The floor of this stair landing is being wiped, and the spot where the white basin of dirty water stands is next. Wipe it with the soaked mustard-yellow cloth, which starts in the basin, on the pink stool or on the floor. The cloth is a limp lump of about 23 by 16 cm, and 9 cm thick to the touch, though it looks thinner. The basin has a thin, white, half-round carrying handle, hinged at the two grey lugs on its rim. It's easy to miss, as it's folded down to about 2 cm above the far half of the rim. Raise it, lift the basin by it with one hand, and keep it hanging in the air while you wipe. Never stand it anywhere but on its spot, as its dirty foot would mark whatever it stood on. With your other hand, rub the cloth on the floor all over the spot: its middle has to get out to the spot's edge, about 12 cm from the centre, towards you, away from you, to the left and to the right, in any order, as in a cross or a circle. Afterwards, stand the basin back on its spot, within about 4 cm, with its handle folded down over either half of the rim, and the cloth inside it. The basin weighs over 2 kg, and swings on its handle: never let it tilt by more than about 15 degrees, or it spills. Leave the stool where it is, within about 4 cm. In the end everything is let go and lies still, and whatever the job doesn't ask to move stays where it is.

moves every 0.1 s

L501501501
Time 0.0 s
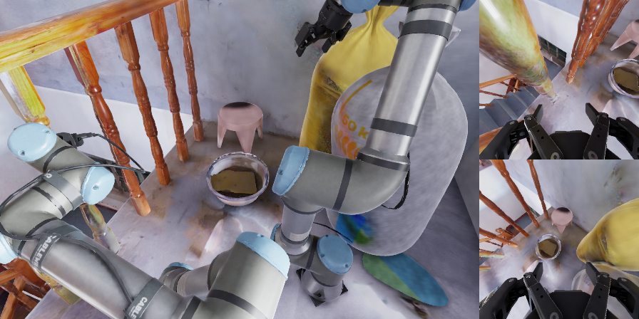C541 R551570449479588543592502540087 L385644383482588545593500536088

L505503503499499499500
L510506506498498498500
L516509510497497496500
L521511513497496496500
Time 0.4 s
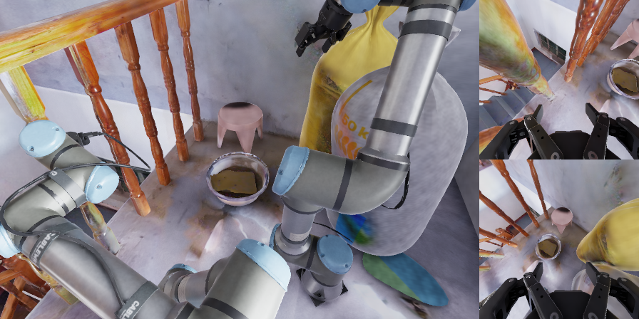C541 R551570449479588543592502540087 L390646386484589542592498539088

L527513515496495495500
L531514516496494496500
L535515516495493496500
L538516517495492498500
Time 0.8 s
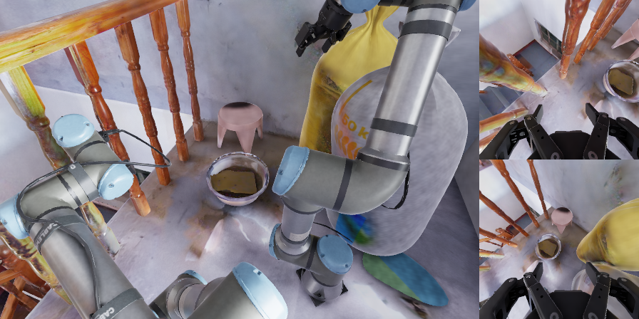C541 R551570449479588543592502540087 L401651391485592536588496546088

L541516517495492498500
L543516516496492500500
L544515514497492500500
L545514513498492502500
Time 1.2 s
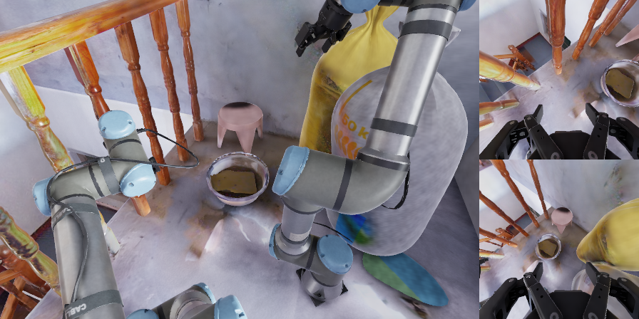C541 R551570449479588543592502540087 L417657397482594530583498556088

L545512512499492502500
L544511510500493503500
L542510507501493502500
L539508505502494503500
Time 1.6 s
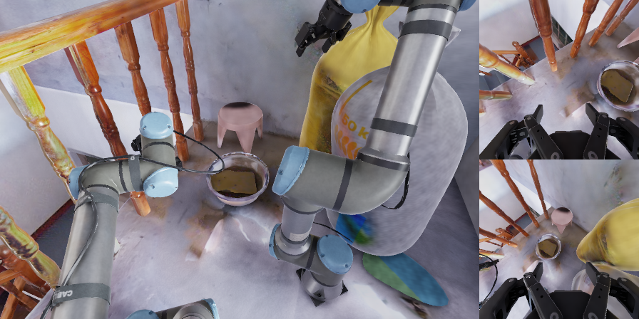C541 R551570449479588543592502540087 L433661400477593529578500563088

L534507504503495502500
L528505503503496502500
L521504501502497501500
L513503501
